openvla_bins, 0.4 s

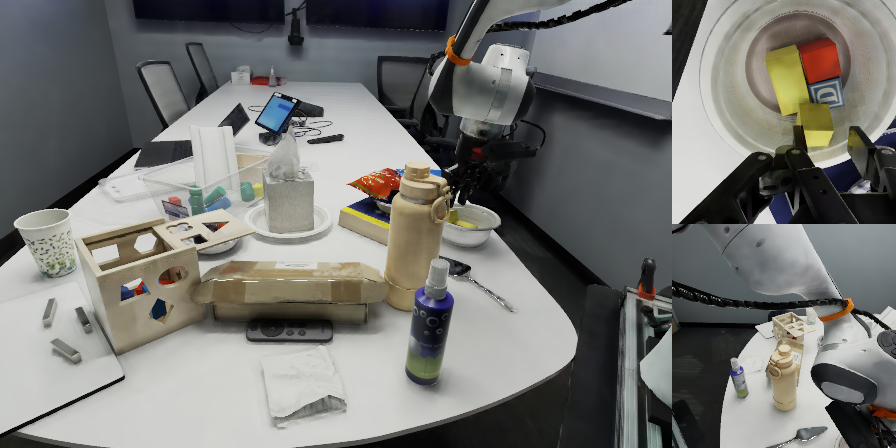R 287 -55 950, -14 83 53, -86 17 -48, 38. Camera 450, 3 -90 -44

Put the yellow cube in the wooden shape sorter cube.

128 128 129 128 128 128 108
